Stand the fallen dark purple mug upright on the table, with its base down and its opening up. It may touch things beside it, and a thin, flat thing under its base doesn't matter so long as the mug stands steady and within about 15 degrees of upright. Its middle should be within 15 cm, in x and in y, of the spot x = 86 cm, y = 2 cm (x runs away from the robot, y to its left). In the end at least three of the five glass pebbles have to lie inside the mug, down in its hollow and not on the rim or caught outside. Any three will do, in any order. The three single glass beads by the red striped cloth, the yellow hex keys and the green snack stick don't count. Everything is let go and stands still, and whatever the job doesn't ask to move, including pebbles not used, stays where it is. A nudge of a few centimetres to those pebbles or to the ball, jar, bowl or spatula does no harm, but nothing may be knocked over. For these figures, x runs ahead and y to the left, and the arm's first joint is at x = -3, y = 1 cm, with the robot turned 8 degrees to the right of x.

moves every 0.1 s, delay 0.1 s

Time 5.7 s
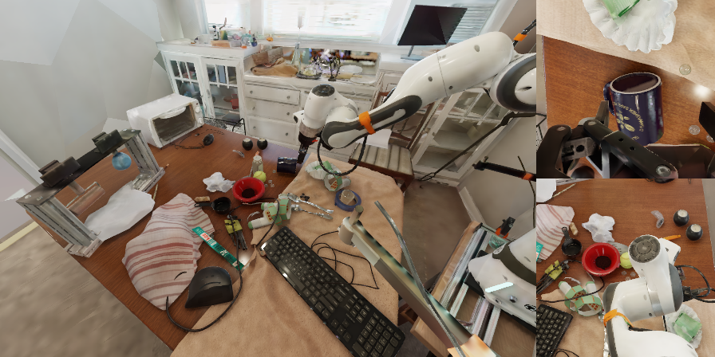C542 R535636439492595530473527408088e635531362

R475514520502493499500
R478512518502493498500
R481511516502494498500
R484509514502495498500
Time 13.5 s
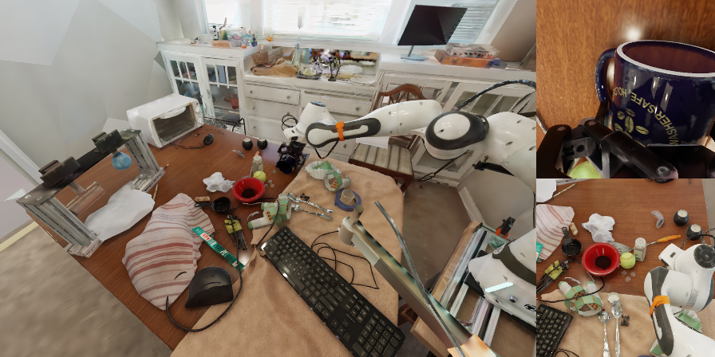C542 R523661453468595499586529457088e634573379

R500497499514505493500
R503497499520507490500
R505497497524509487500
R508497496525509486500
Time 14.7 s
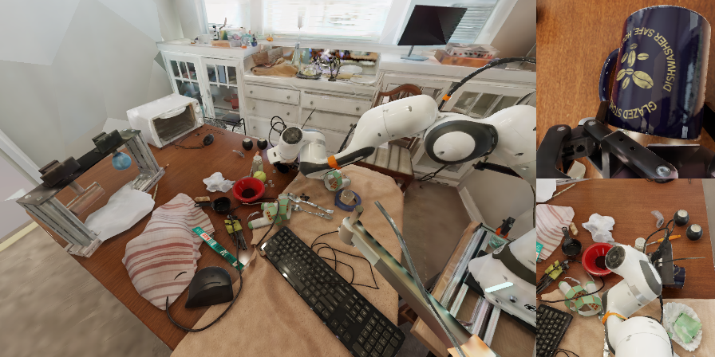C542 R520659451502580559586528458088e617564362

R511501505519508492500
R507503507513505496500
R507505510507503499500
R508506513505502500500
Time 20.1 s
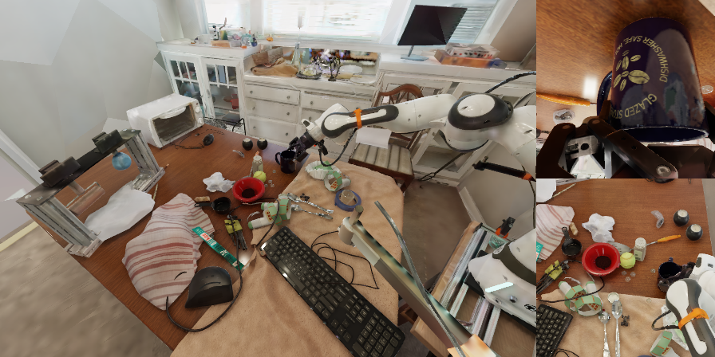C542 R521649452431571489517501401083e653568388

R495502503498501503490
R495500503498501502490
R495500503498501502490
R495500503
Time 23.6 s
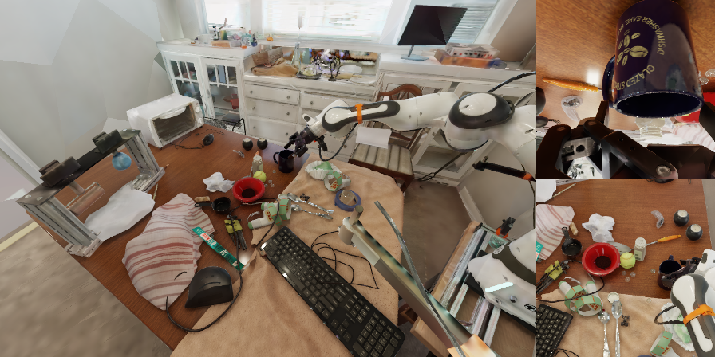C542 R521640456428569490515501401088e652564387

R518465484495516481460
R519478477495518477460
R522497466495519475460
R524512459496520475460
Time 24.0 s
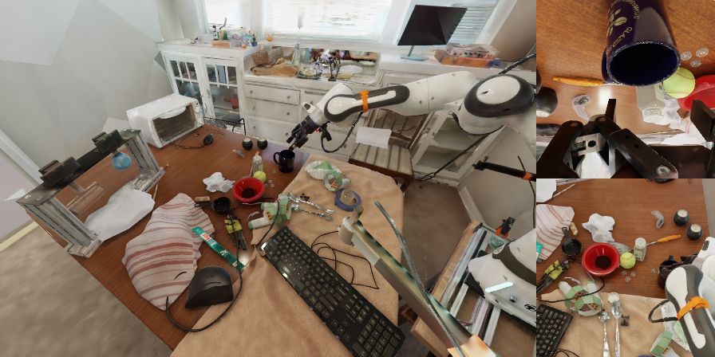C542 R522630451439579495500493400065e651550383

R527521456496520475466
R530526455497520475476
R526520468499515481486
R526520470499515481495
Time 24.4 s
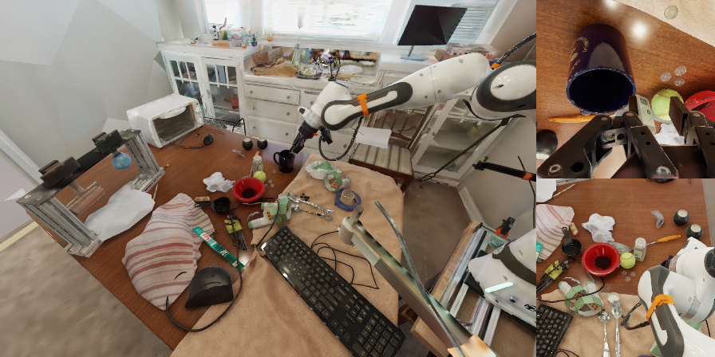C542 R525635439457590499481490402031e645540375

R526523469498516480500
R525532472498518478500
R520539475498519477500
R515545483498519477500
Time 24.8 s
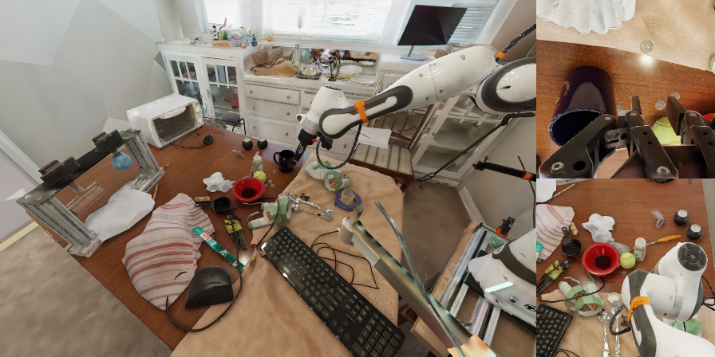C542 R530642431474597501464491407031e639537370

R511546492498517479500
R505540500499514483500
R501540505500510488500
R500539507500508492500
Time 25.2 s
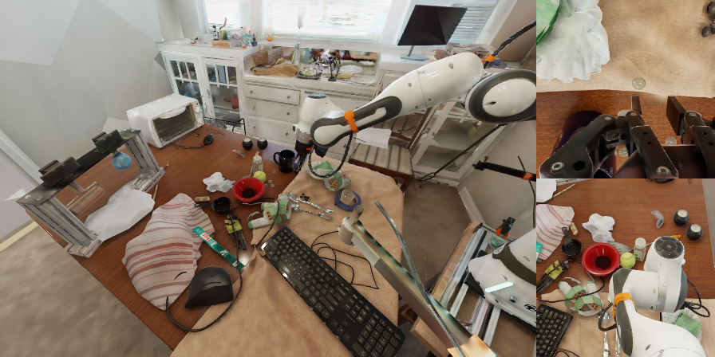C542 R533650428492600500451496413031e632541367

R501537506501506494500
R501534505501505494500
R501529504501504495500
R501526503501503495500
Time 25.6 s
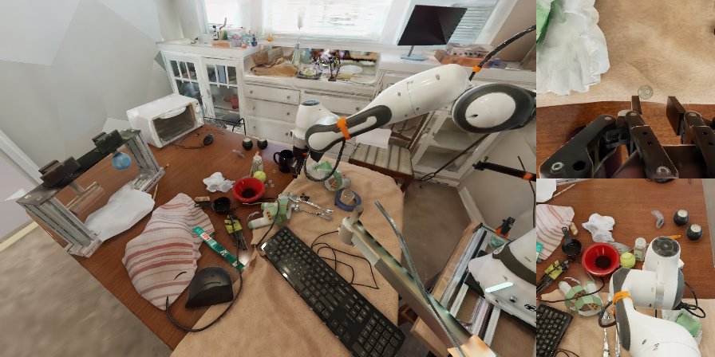C542 R533656428495600499447497415031e629546367

R501524502501503495500
R502524502501503495500
R502525502502503496500
R502523502502502496500
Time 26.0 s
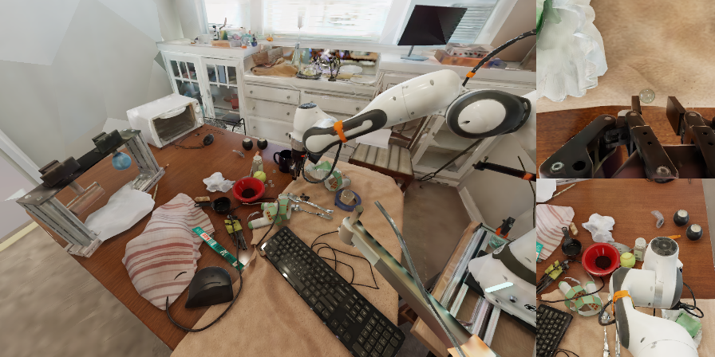C542 R533659429497600499446497416031e627549368

R503520502502502496500
R503517502502502497500
R503515502502502497500
R504515502502501497500
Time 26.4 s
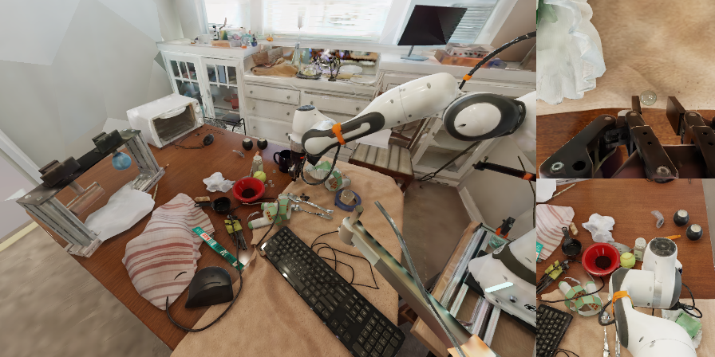C542 R532661429498600499445498416031e627551368

R504515501501501497500
R502514500
R500510500
R499504500
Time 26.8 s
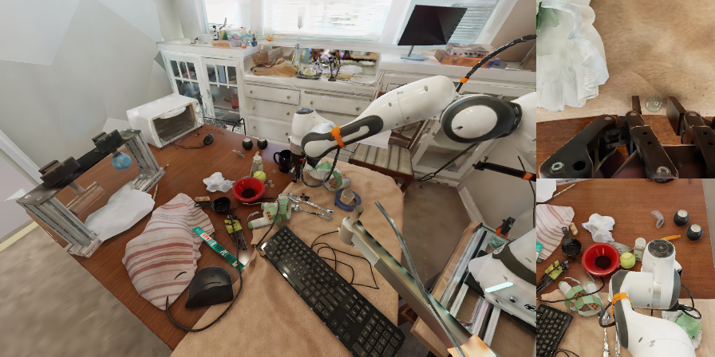C542 R533663429500600500445500417031e626552368

R500503499
R500503498
R500502498
R500502498
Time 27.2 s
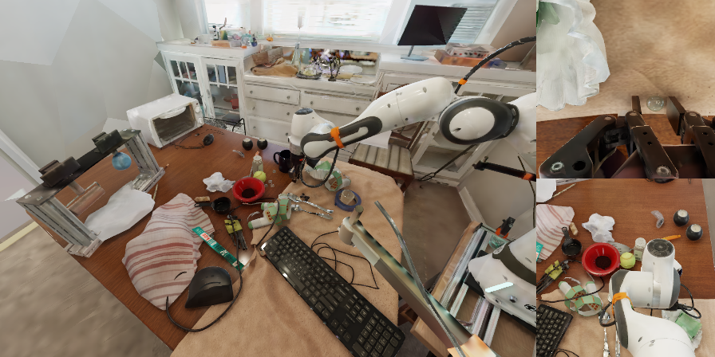C542 R533664430500600500444501417031e626553368

R500502498
R500502498
R500502498
R500502498
R500502498
R500502498
R500502498
R500502498
R500502498500500500468
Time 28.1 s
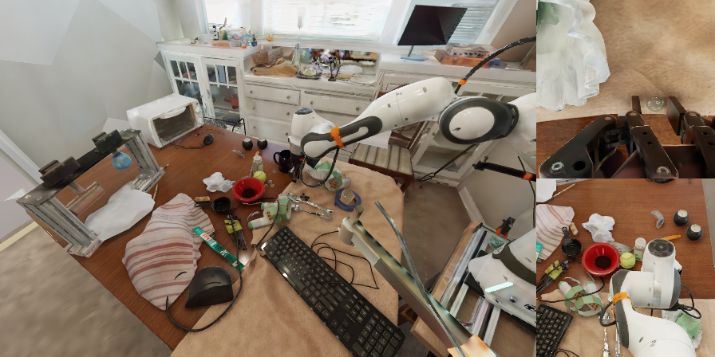C542 R533664430500600500444500417031e626553368

R500502498500500500468
R501502499500500500471
R504502502501500499481
R504502502501500499482
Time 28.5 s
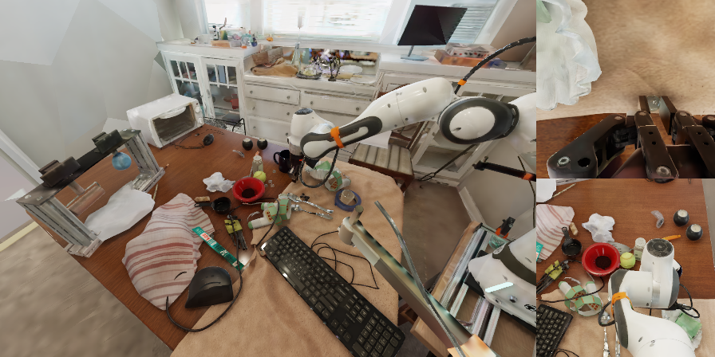C542 R532664428500600499445499417017e626553368

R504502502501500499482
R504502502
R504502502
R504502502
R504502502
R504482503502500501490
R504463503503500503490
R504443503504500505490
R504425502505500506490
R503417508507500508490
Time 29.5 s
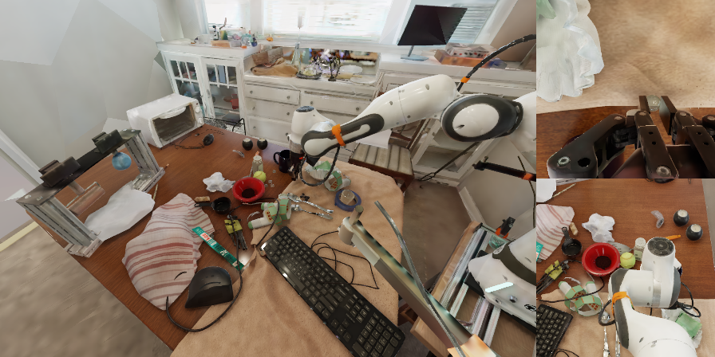C542 R531657430496600501444499417017e628549368

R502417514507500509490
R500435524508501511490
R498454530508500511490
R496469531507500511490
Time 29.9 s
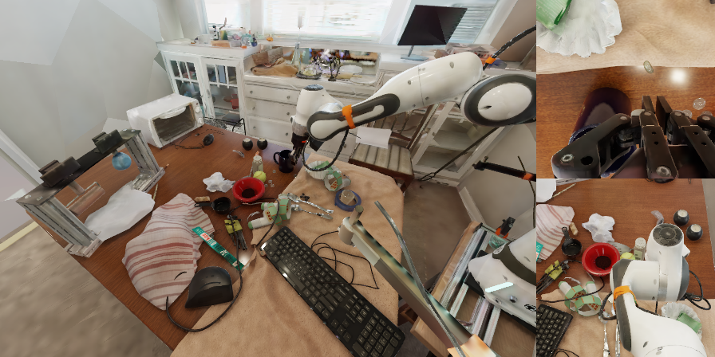C542 R529640436489599508444500417005e632541366

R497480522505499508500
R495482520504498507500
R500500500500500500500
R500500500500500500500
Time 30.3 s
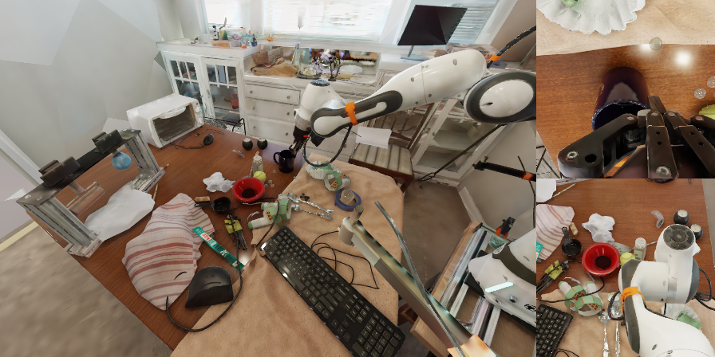C542 R529638442483598512442500418000e633540368

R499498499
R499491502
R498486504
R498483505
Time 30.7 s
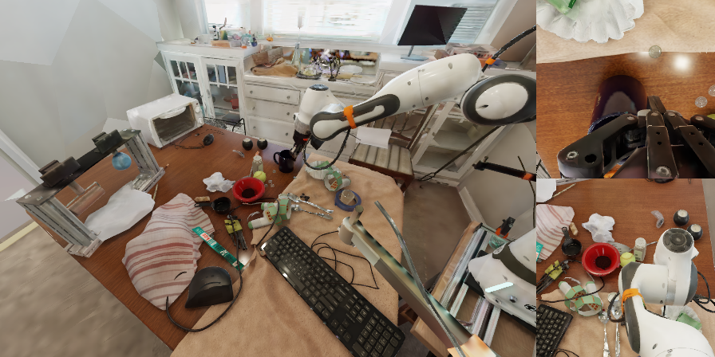C542 R530641441484598511443500418000e633542368

R498483505
R502487494501500499514
R506492482499501497512
R508510480497501494529
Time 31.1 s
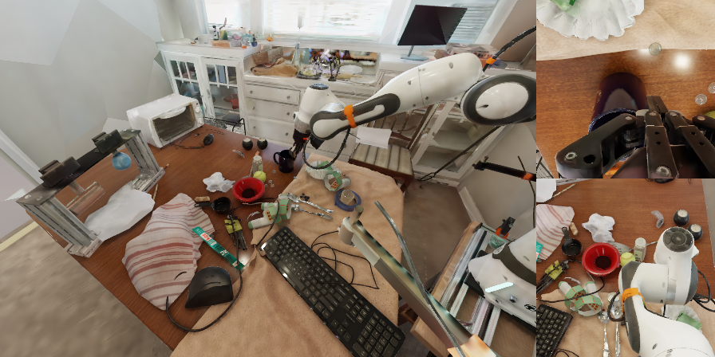C542 R529640441484598511443500418007e633542368

R511526481495501491520
R510532487495501491519
R506534494496501493510
R502531499497502495500
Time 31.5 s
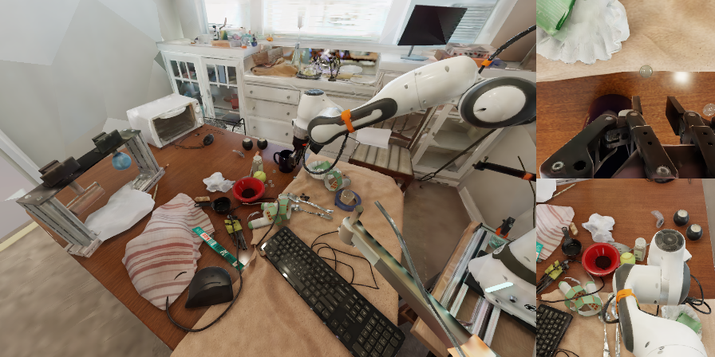C542 R532649435492599506443501418032e631544367

R499526502497502496500
R498521503498501497500
R497514504499501497500
R497510504
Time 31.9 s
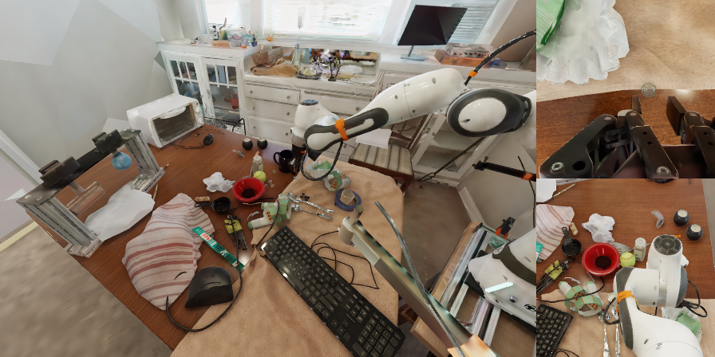C542 R532656435495600504442500419031e628549368

R497508504
R498507503
R498507503
R499507503
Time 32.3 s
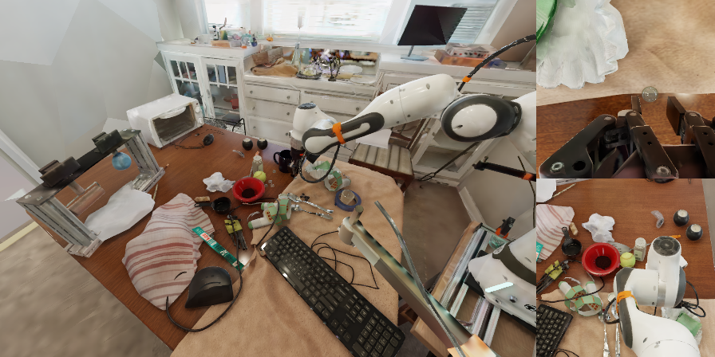C542 R532660435496600504442501419031e627552369

R499507504
R499504504
R498501504
R498499504
